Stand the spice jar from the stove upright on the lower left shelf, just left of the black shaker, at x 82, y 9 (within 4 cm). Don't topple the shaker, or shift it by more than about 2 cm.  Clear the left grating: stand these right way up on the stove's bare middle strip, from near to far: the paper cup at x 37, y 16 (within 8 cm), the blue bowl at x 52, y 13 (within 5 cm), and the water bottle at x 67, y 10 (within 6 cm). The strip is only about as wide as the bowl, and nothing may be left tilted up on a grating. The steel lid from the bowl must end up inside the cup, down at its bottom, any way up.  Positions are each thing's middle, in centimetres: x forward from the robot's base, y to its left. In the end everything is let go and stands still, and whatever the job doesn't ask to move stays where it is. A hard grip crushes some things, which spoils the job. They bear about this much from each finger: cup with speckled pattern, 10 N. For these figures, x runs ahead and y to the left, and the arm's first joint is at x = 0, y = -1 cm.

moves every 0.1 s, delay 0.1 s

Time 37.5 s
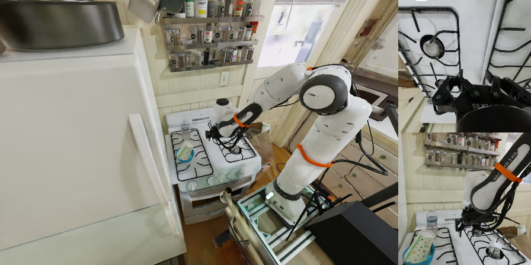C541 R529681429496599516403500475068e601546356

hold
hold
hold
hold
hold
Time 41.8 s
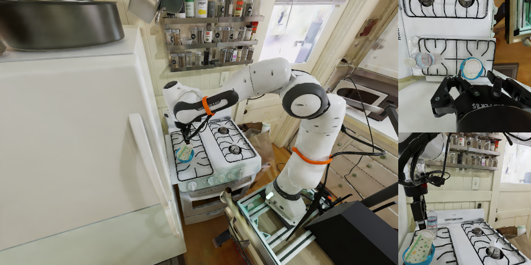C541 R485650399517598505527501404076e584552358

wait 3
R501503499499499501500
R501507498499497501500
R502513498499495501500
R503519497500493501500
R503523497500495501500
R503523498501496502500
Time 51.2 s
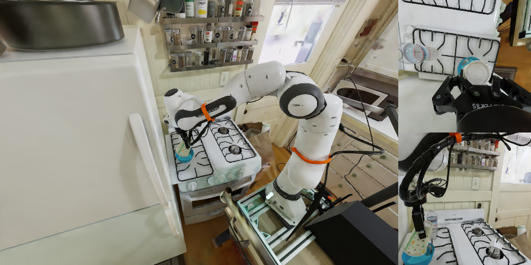C541 R484657398515599505536500407067e583553359

R525477520503526505500
R538491529504538507500
R548503533505545509500
R551509535507549510500
R553511533507551511500
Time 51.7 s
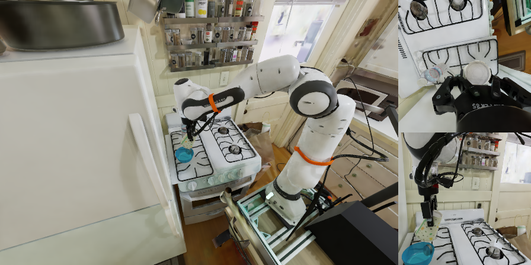C541 R493651407511599503500503400067e590549356

R553510531507551511500
R552509530507551511500
R552509530508551511500
R551509531508551511500
R549510529507549511500
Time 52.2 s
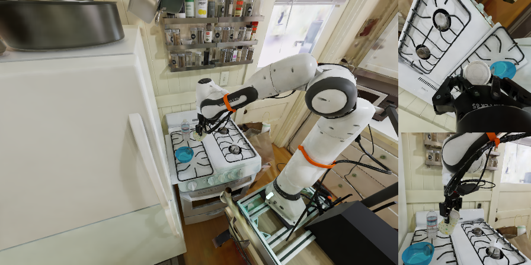C541 R512655421502600506440506420067e601545351

R547512528507547510500
R538518523506540509500
R531525518506532507500
R520535511505521504500
R512542507504513502500
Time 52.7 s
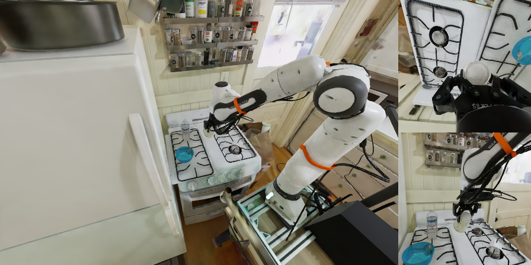C541 R526661431496599512408501461067e606544349

R505542504503507501500
R500541504503504500500
R499532505503502500500
R498523506503501500500
R498514506
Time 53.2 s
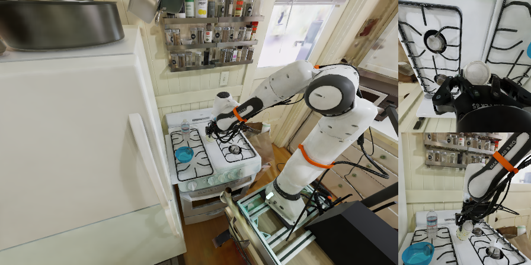C541 R529674431495599513405500468067e603545353

R499507506
R499504505
R499503505
R499503504
R499503504
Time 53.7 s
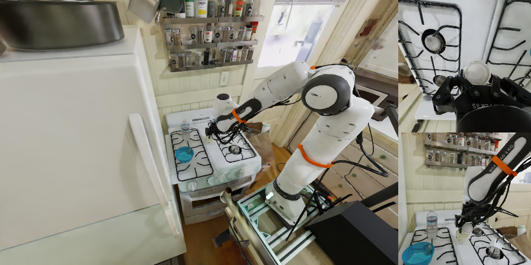C541 R528676432495599514405499468067e602545355

R499503503
R499503501
R499502500
hold
hold
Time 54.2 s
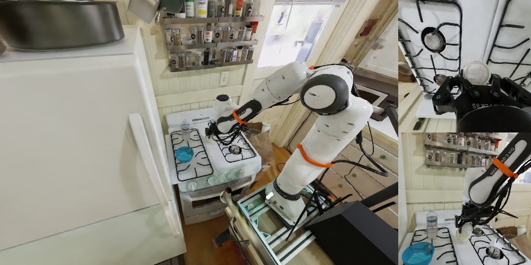C541 R528677433495599516405500469067e602546355

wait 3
R500502500
R500504501
R500510500
R500516499500499500500
R502517493
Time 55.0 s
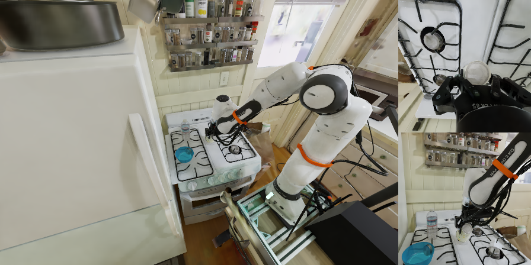C541 R528678433495599516405500468067e601546356

R504515487
R505513482
R506511479
R506511478
R508514475
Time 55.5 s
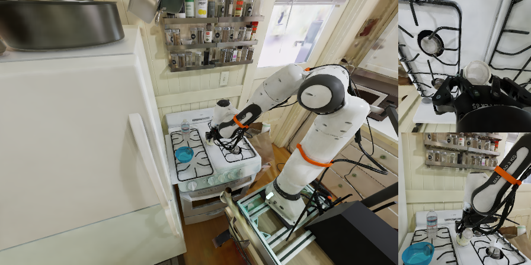C541 R529683429494598516405500468067e600546357

R508519473
R509522473
R507520478
R507521481
R505521485
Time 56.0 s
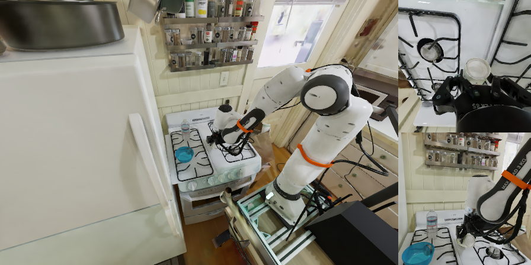C541 R531686423494598517405500468068e601546355

R505520488
R503517491
R502516493
R502515494
R501514494
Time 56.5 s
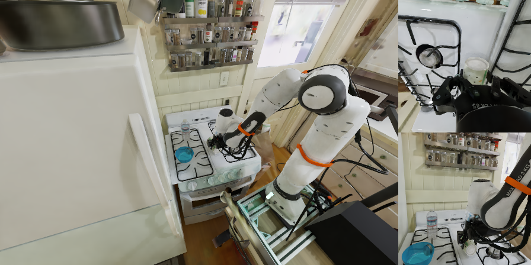C541 R532691419494598516405500468067e600546356

R501512496
R501510497
R501507498
R501505499
R501503500
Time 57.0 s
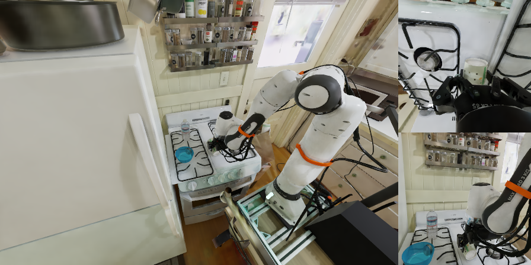C541 R532694418495599516405500468067e599547358

R501503500
R501503500
R501503500
R501503500
R501503500
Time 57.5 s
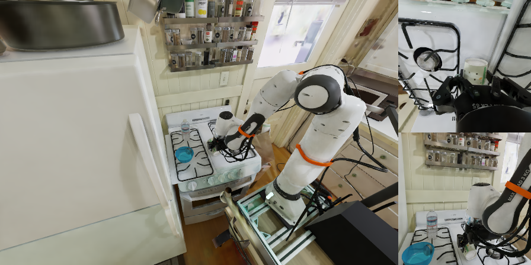C541 R532694418495599516405500468067e598547358

R501503500
R501503500499500499507
R501502500499500499507
R501502500499499499506
hold
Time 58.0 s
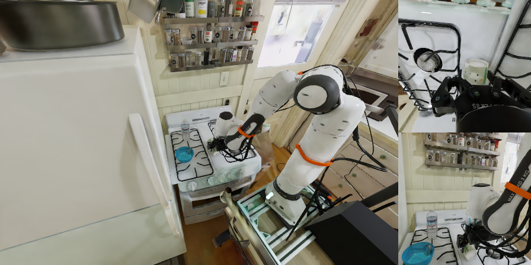C541 R533695417495599515405500468075e598547359

R498497501
R497496502
R497496502
R498496501
R500498500
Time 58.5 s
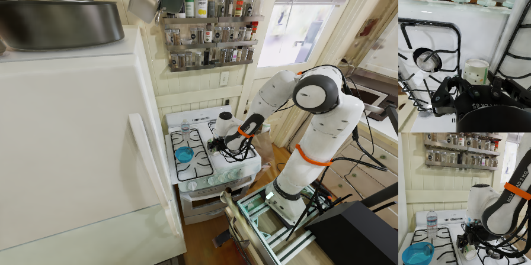C541 R533695418495599515406501467075e598547359

R501498499
R501499498
R501499498
R501499498
R501499498
